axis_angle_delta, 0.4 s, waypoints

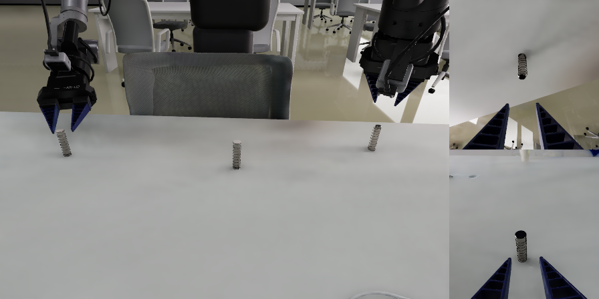R 333 -356 49, 92 25 -31, 26 -97 0, 37. L 328 318 117, -27 15 -95, -50 -87 0, 36. Camera 901 3 332, -86 -2 -51, -2 100 0

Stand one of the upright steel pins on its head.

right position: 2.6 1.2 -2.0; rotation: 0.08 -0.94 0.34 0.1; gripper: 3.6
left position: 0.0 0.0 0.0; rotation: 0.25 -0.46 0.85 0.1; gripper: 3.6
